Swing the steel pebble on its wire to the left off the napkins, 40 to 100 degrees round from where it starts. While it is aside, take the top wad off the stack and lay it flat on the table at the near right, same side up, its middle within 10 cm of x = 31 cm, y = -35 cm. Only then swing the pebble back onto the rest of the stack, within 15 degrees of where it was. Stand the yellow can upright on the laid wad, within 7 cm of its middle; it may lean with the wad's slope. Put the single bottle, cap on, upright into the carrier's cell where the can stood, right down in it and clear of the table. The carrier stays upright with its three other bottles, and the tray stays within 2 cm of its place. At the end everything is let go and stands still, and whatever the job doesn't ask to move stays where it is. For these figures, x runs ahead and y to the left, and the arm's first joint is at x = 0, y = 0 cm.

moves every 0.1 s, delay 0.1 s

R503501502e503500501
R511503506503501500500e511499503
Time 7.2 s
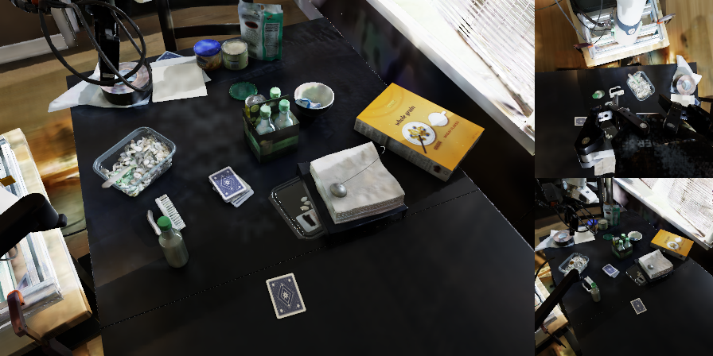C553 R427611390468595498472493596088e336525361

R524507512506503500500e523498507
R541512519510504500500e538498513
R559518524512506500500e555500519
R575525525513508500500e569503525
R590533525513509499500e581509532
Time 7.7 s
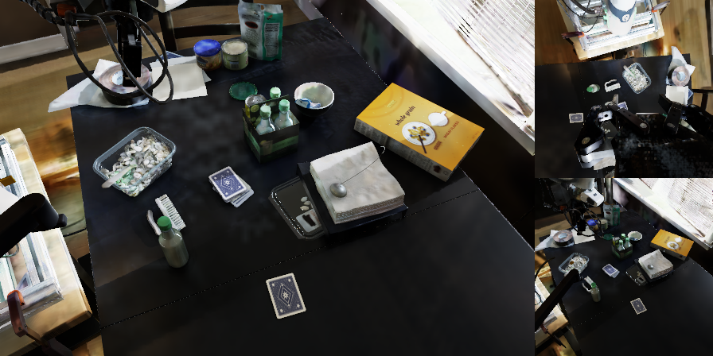C553 R440615396471595510479483596088e347526365

R603541521512510497500e588517539
R613549515509511494500e591526544
R620555507506511491500e591535549
R622558500501511488500e587545553
R622559495497509485500e582553556
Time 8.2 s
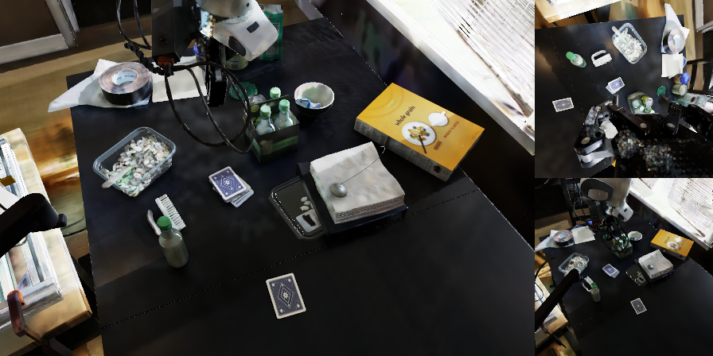C553 R474630400481595526491472596088e372532375

R620558490493507483500e574561556
R614554488490504481500e566567555
R607549489488501480500e557570552
R597543492486498480500e548571548
R586536497486495481500e539569543
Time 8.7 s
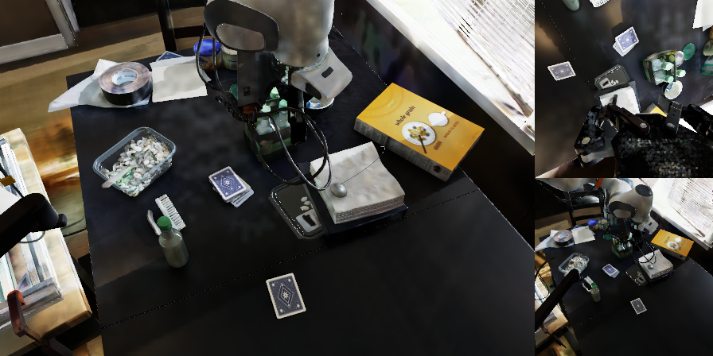C553 R514650395505598520497480598088e396550392

R574529501486494483500e530565537
R561523504487493485500e523557530
R547516505489493488500e516546523
R533510505492494491500e510533516
R520504502495496494500e506520509
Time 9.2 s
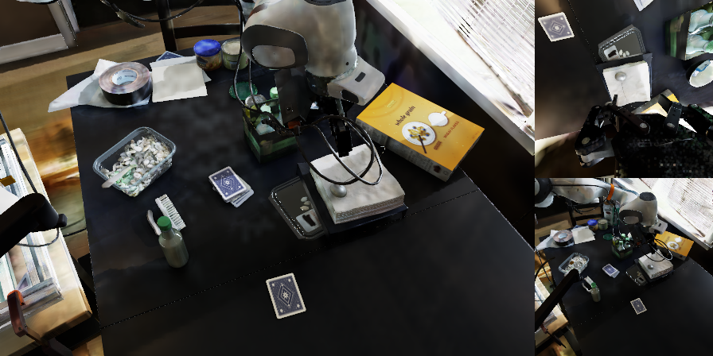C553 R536661395522597507490496599088e406569403

R512500500497497497500
R507497499499498498500
R504497499
R502498500
R502499500
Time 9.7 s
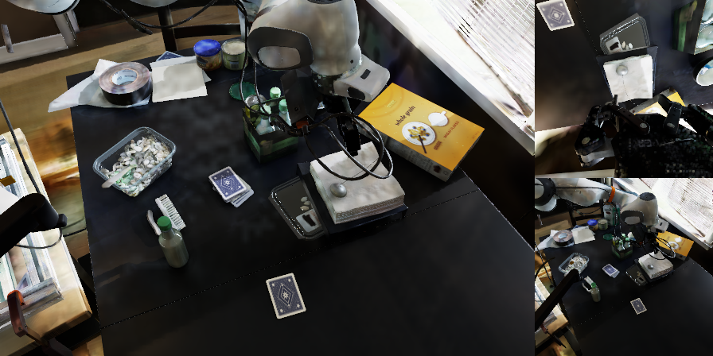C553 R540662395525597504488499599088e407574404

hold
hold
hold
hold
hold
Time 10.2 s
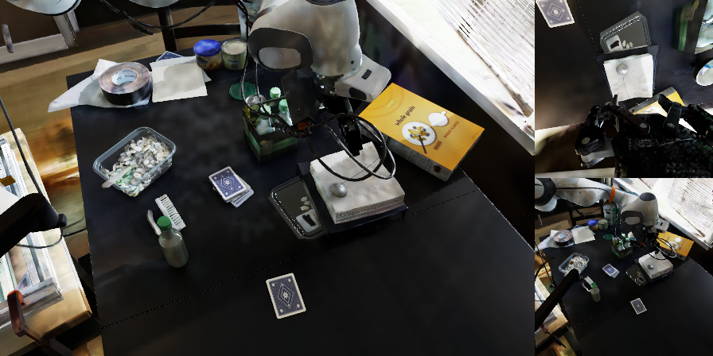C553 R541662395526597504487499599088e407574405

hold
hold
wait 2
R499500499499496500470
R499501499499491499470
R499502498498484499473
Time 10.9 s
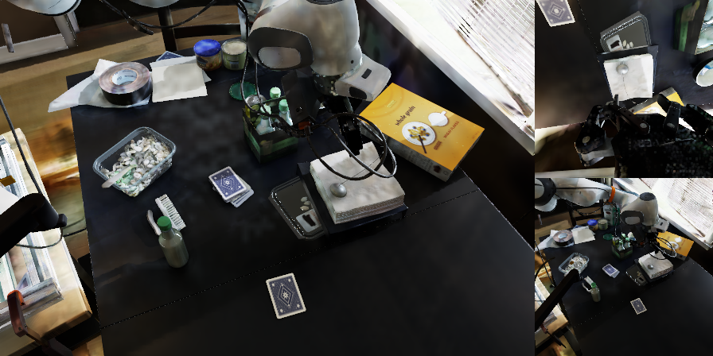C553 R541662395526597504485500599081e407574405

R499503497498479498483
R499504496498475498492
R498505496499474497500
R497504497500473497500
R496502498500473497500
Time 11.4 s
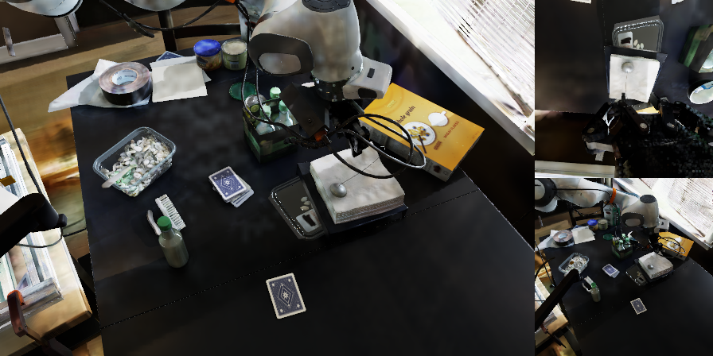C553 R541664394526596506458506591058e408574403

R495500500500472498500
R494498501501472498500
R494497502501472498500
R494497502501472497500
R495496501500472497500
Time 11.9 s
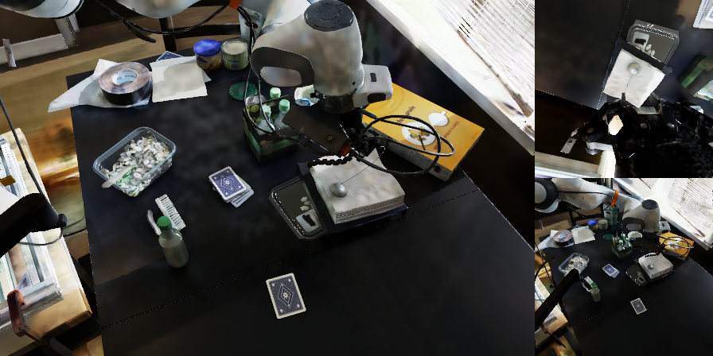C553 R541666392525596511429510570058e410574400

R495496501500472497500
R495496501500472497500
R495496501500472498500
R495496501500471498500
R495495501499471498500
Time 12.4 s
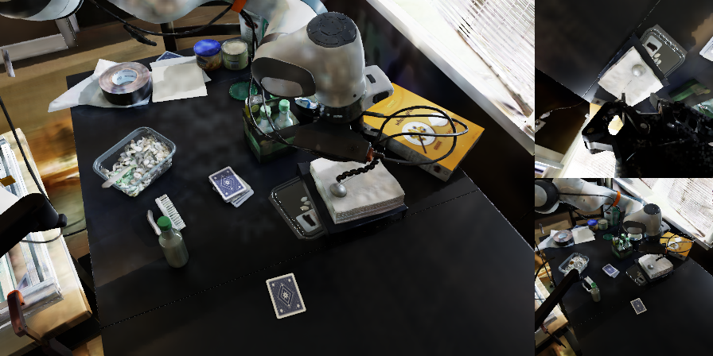C553 R541668391523596517409515538058e411573395

R495495500499471499500
R495494500498471499500
R495494499498471499500
R496495499498471499500
R496496498498471499500
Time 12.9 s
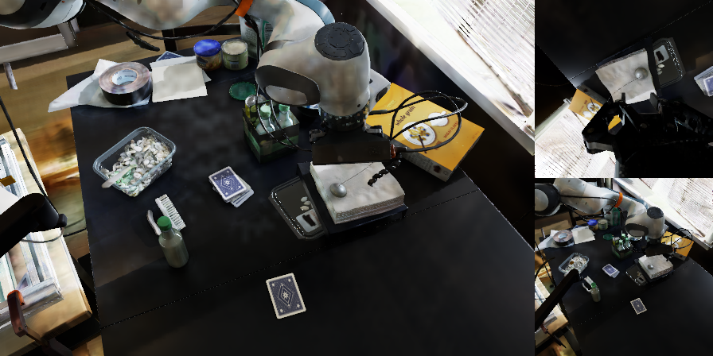C553 R540669390519596521402518502058e413574391

R496498497498471499500
R497500496498471498500
R498502496497471498500
R499504495497471498500
R499506495497471498500
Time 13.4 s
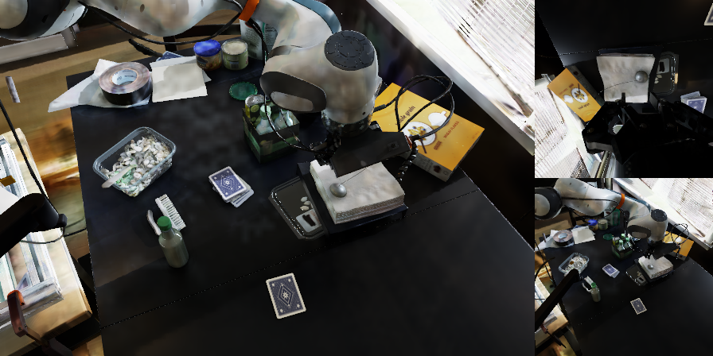C553 R539671389514596523407521470058e415575388

R500508494497472498500
R500509493496472498500
R501510492496472498500
R501510492496471499500
R501510492497471499500
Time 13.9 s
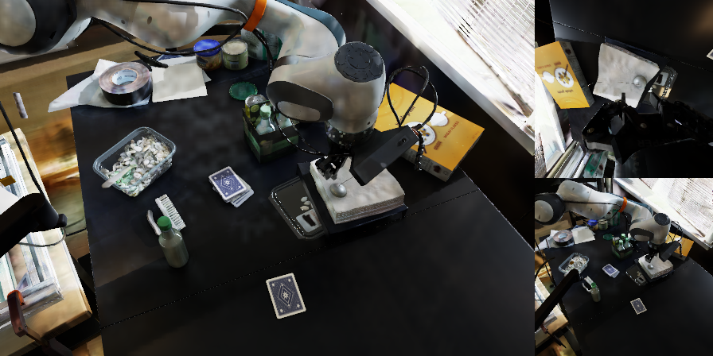C553 R538675387509597523424521439058e417578385

R502509492497473498500
R503505493498480499500
R502504494498482499500
R501503495498482499500e505506481
R501504495498482499500e505505480
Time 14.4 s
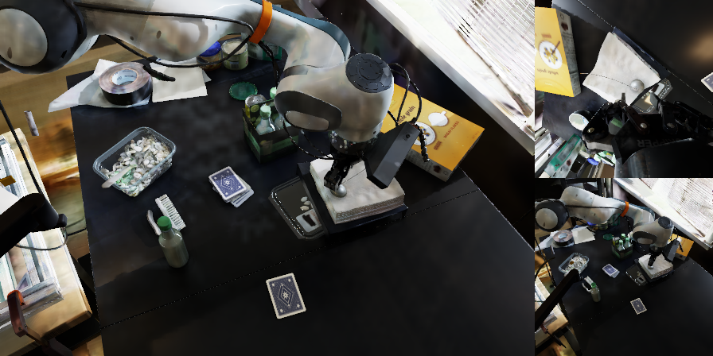C553 R537679385504598521445520419058e419583381

R502504494498482499500
R503502492498482498500
R505499493499487498500
R507496495500492497500
R508493496501496497500
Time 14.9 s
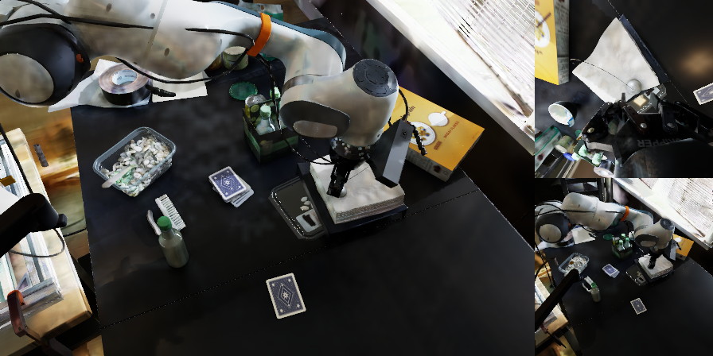C553 R536683384499598520463518409058e421584374

R507493498500497497500
R506494499499498497500
R506494499499498497500
R505495498
R502495498
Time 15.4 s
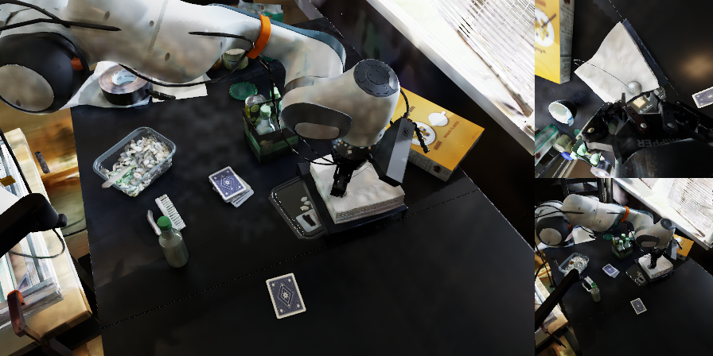C553 R537682384501598519466518408058e421585372

R501496497
R499498499
R498499500
R498499501
R498499501
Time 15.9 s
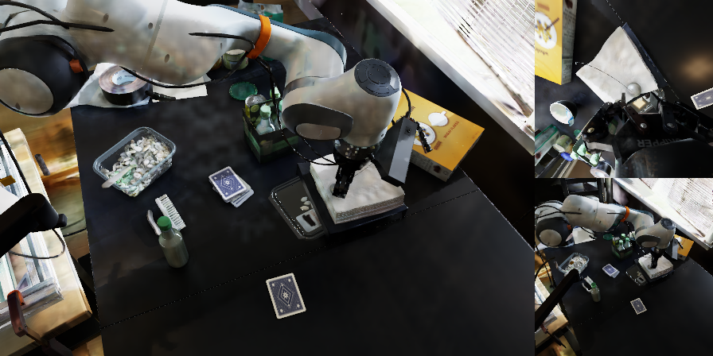C553 R538681383501598519466519408058e421584371

R498499500
R498499500
R498499500
R498499500
R498500500
R497500500
R497501500
R498501500
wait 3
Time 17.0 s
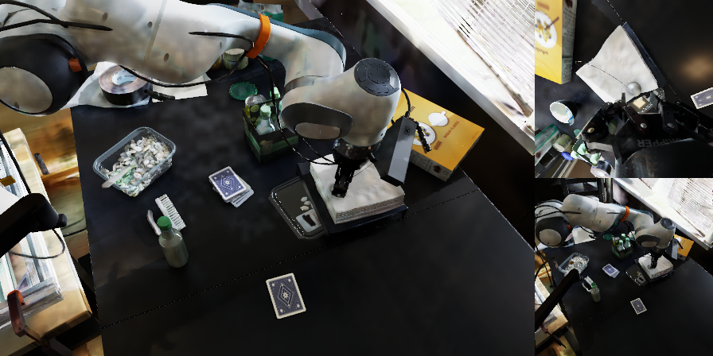C553 R538681383501598519466519408058e421584371

R501509502
R502517503
R502517503
R505521503
R506523503e506522490
R507521503e506522488
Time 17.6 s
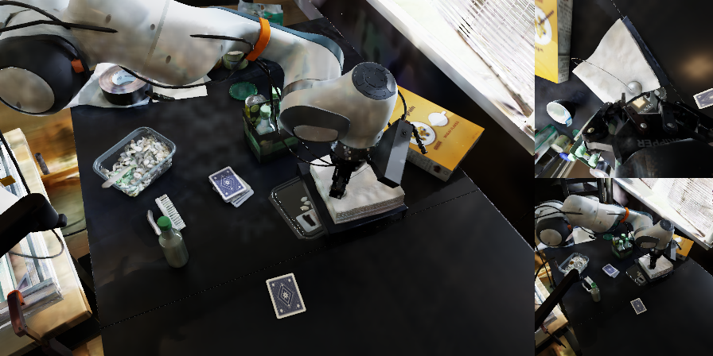C553 R536685384500598518467517407058e421585371

R508519503
R509517500502504500500
R509514498502505500500
R510513498501506500488
R511513499501506499488e505522488
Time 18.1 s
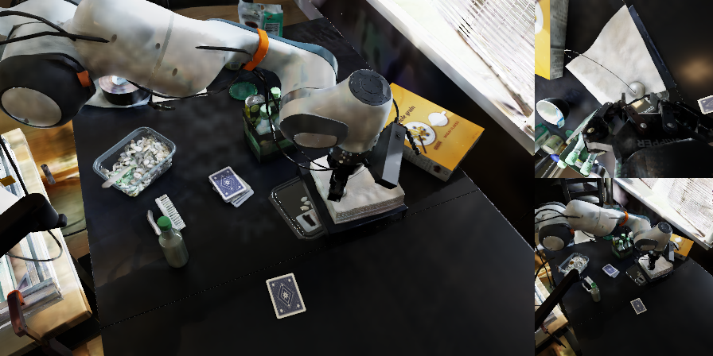C553 R535689386499598518471517406057e421587369

R512513499501506499490e505522486
R512512498502507499500
R512512495502508499500
R513510494502508499500
R512508495502508500500
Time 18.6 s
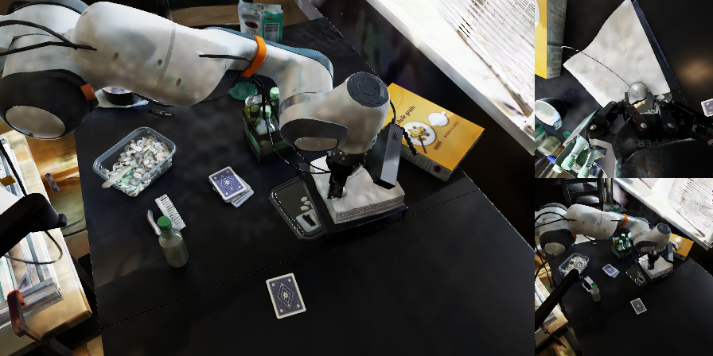C553 R535692387499598518472517405046e422589367

R512507495502508500460
R512506494502508500460
R511506494502508500460
R511506495502507500463
R511505496501507500464
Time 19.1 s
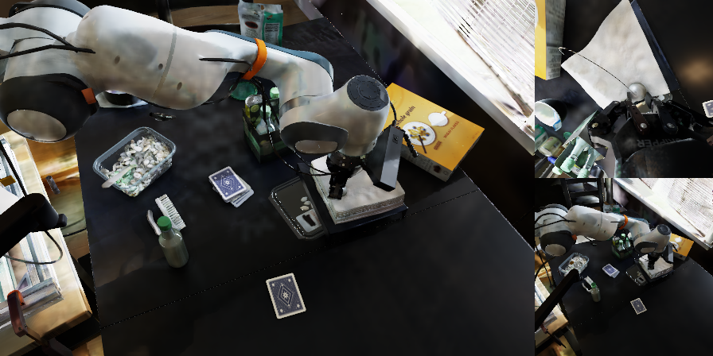C553 R536693387499598519471518406037e422590366

R511503496500506499464
R511502496500505499490
R511502496500505498490
R511502496500505498490
R511502496500505498490
R511502496500504498490
R511502496500504498490
R511502496500504498490
R511502496500504498490
R511502496500504498490
R511502496500504498490
R511502495500504498490
R511502496500504498490
R511499495500504498517
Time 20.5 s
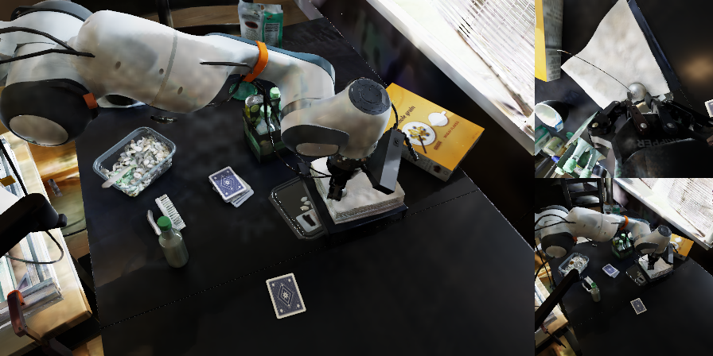C553 R535693387498598520469518407036e422591366

R511496494500504498517
R511496494500504498517
R511496494500504498511
R511496493499503498500
R511496492499503498500
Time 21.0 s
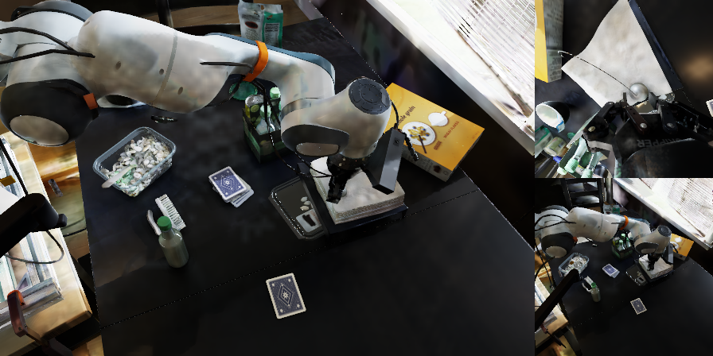C553 R536693387498598520468519407053e422591366

R511496493499503498500
R511495493499503498500
R509496493
R506498495
R503499497
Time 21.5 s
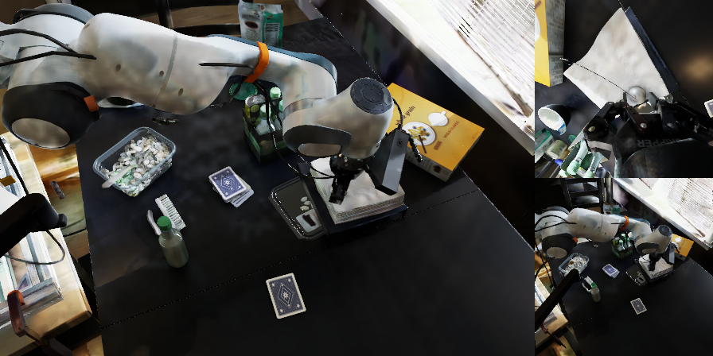C553 R538692386500598519466518408053e422592366

hold
hold
hold
hold
hold
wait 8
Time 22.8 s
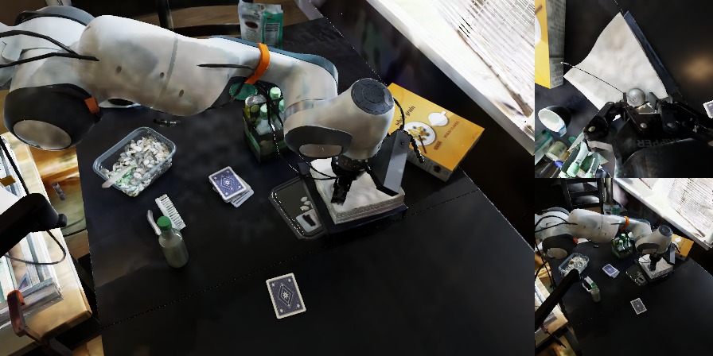C553 R539693385501598519466518408053e423593366

R499500501500500500493
R499502502500501500493
R499503503500501500495
R499504504
R499504504e500503494
R499504503e500503494
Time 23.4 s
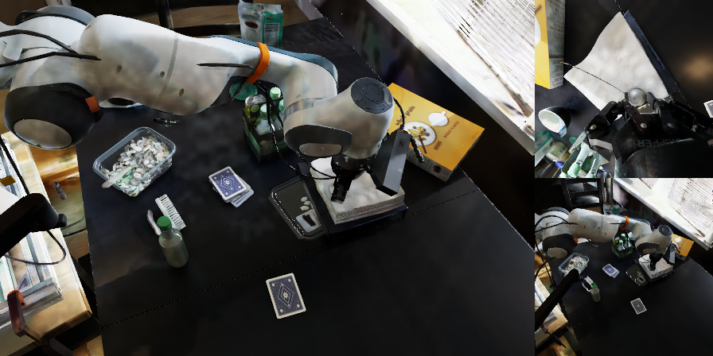C553 R538693386501598518465517408046e423593366

R500504502
R500503501
R500503501503501500460
R500503501503501500460
R500503501502500500460
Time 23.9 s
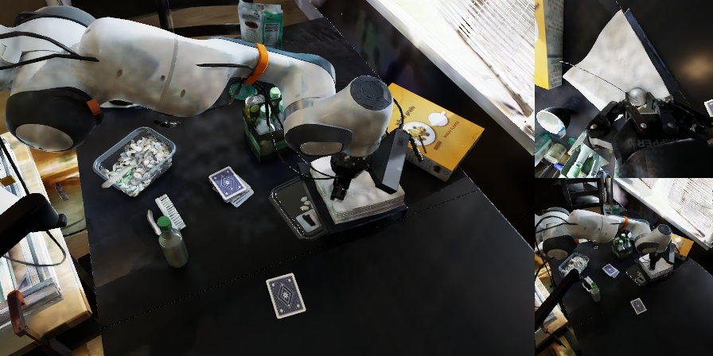C553 R538693386500598518465517408038e423593365

R500502501502500500463
R501502501501500500463
R501501501501500500463
hold
hold
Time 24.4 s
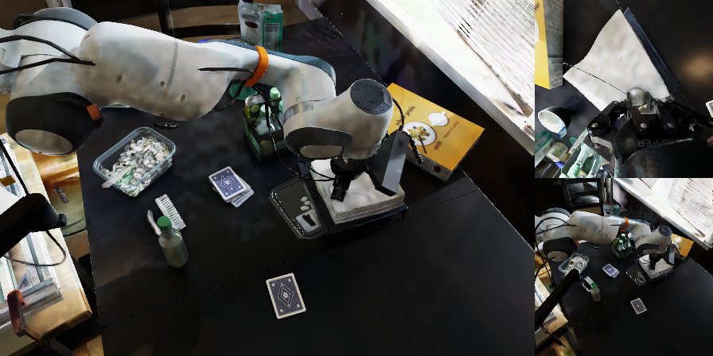C553 R538693386500598519465518408038e423593365

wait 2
R501494503499500500490
R502486505499501501490
R497480511497506502490
R491474516495510504490
R480476520493517505490
R470478522492522506490
R463482522492525506490
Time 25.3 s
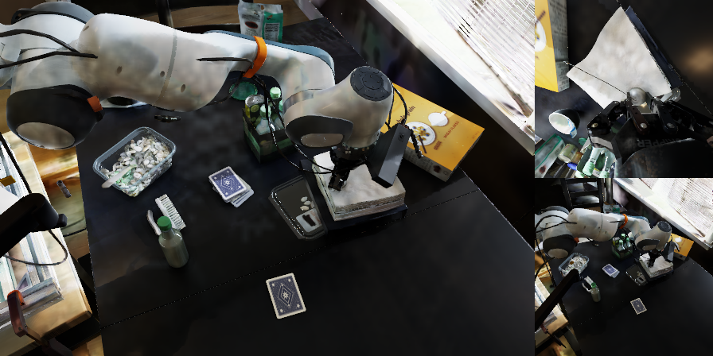C553 R537690392500598518455516412038e422591367

R461486523493526505490
R462489525494527503490
R463491527495527502490
R467492530497527500490
R470493532497527498490
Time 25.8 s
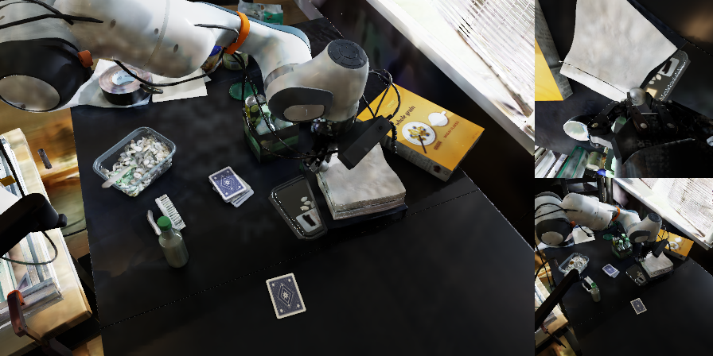C553 R527689403498599514428508431037e419579372

R475497532499526495490
R479500529499523494490
R483499520499517494490
R487500514499514493490
R489501511500511493490
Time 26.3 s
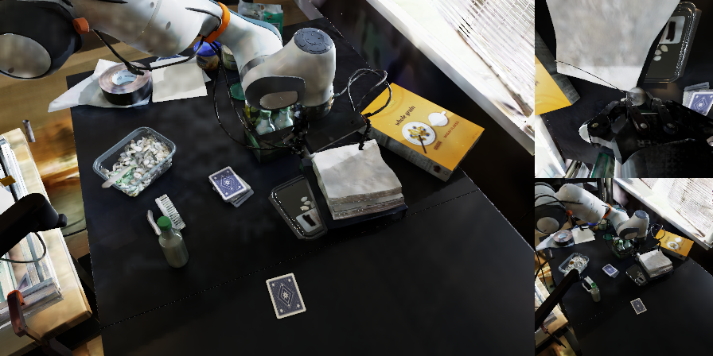C553 R521692416506599513411512455037e416573379

R490501508500510492490
R491499505499508494490
R491498503499507494490
R492498501499506495490
R492498500499505495490
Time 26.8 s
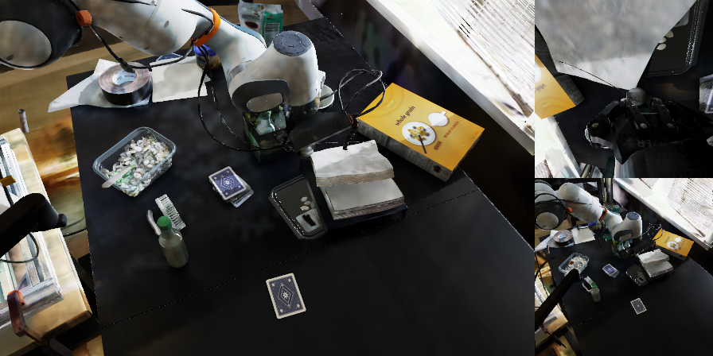C553 R521696421515598514409519464037e415572382

R492498499499505495490
R492499499499505495490
R491498498498504496490
R491497496498503498490
R491495495498502499490
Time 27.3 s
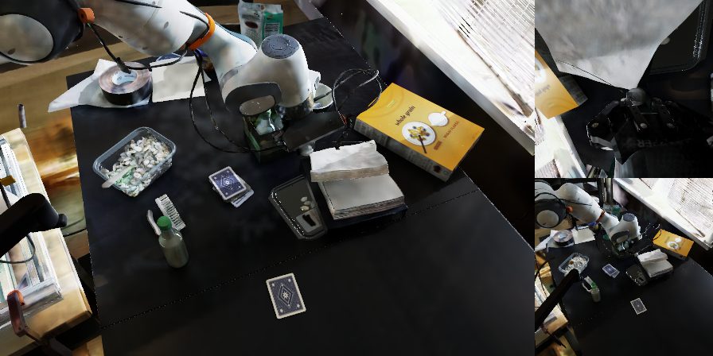C553 R521697423521597514408524468037e414571384

R491495493
R491495493
R491495493
R491495493
R491495493
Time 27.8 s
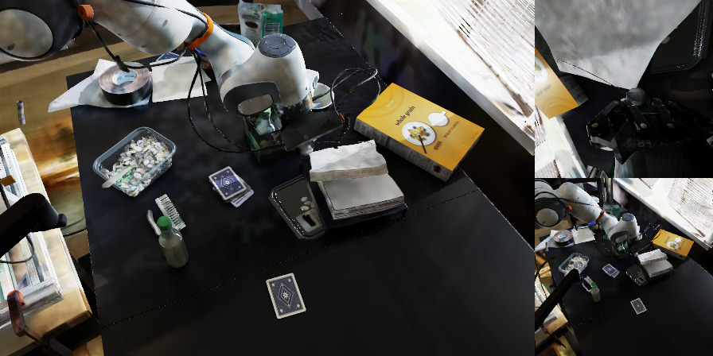C553 R520697423521597513409524468037e413571385

R494496493
R497496494
R501496496
R503497499
R504498500
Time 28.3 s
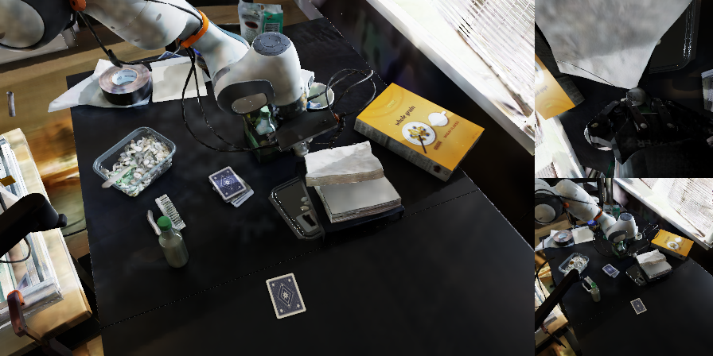C553 R518697421521597511408523468037e412568386

R504499501
R504499501
R504499501
R504498501
R503496501500500501490
R503494501500500502490
R502493501500500503490
R501493501500500504490
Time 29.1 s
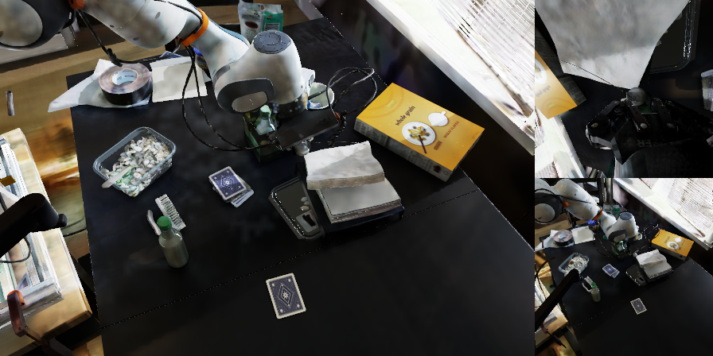C553 R518695421521597511408523468037e412568386

R501493501500500505490
R500493501500501505490
R500493502500501505490
R500495504500502504490
R500497506500504503490
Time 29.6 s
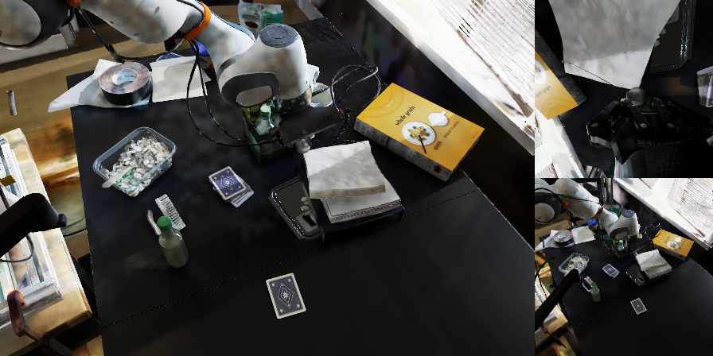C553 R519693421518598511407520469037e412567386

R499501507500504501490
R499505507500503499490
R499508505500502497490
R500510504500501495490
R499510503500501496490
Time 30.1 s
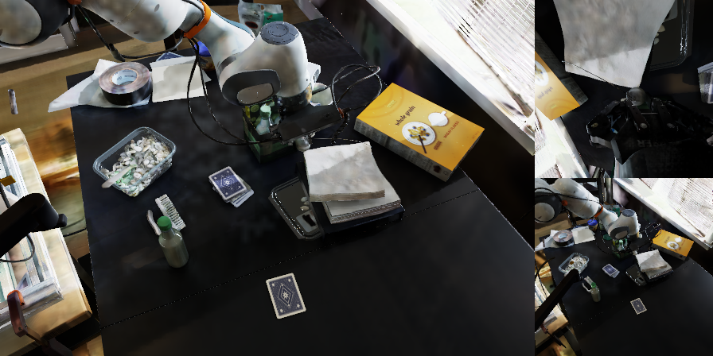C553 R519693422519598511406521472037e411567386

R499508503
R499506503
R500505503
R500505503
R500505503
R500505503
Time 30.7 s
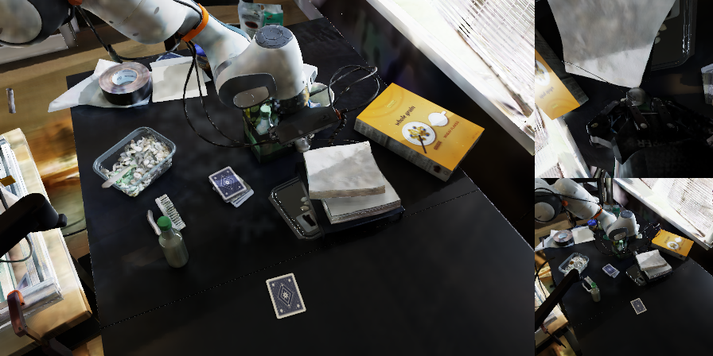C553 R519694422521597511407523472037e411567387

R500504502
R500503502
R501502501
hold
hold
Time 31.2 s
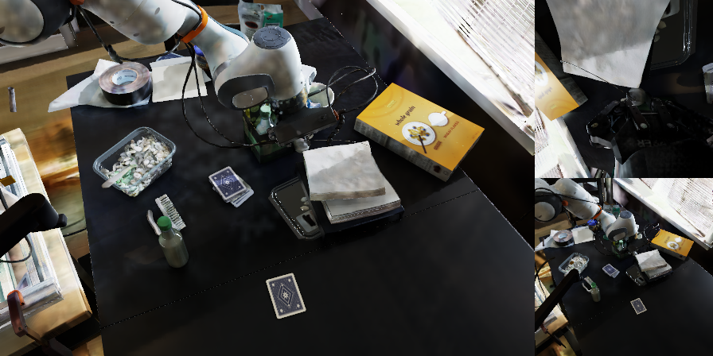C553 R518695423521597511407523473037e411568387

R502499500
R502499500
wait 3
R502499496500497500490
R503499492500494500490
R503499488500492500490
R503499485500490500490
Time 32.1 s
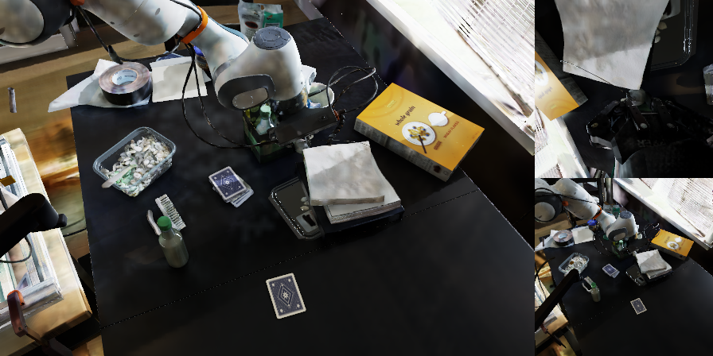C553 R519695422521597511407524471037e412568386

R503500484500489500490
R502500484501489500490
R501500485501489501490
R501500486501489501490
R500500487500490501490
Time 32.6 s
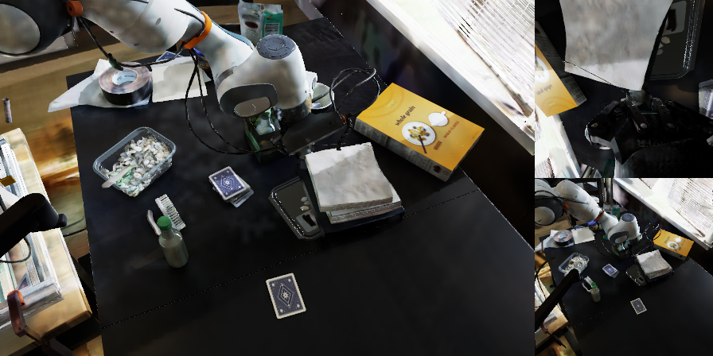C553 R520695417521597513411524462037e413568382

R500500487500490501490
R499501491500492502490
R498501493500494502490
R497501496500496502490
R497500497500496502490
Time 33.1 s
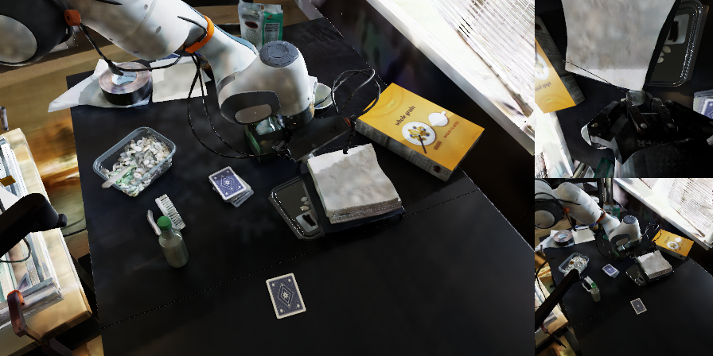C553 R521695414521597514414525456037e413568379

R496500503500500502490
R495500509501503502490
R494501514501506501490
R494501517501508501490
R495502517500509500490
R496502513500507499490
R497502512500506498490
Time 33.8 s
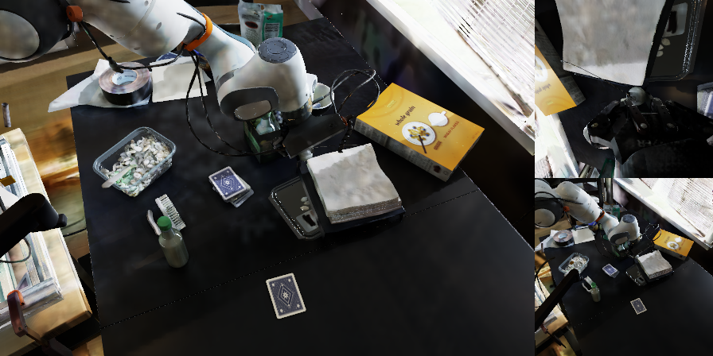C553 R520695417520597514411524462037e413568381

R497503511500505498490
R497504512500505497490
R497504512500505497490
R497503510500504498490
R497502507
